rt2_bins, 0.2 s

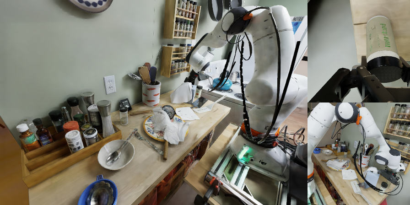R 601 -376 91, 47 -2 -88, 8 100 1, 50. Camera 21 644 473, 62 -63 -46, -70 -72 4

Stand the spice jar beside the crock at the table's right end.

0 128 128 127 128 128 128 227
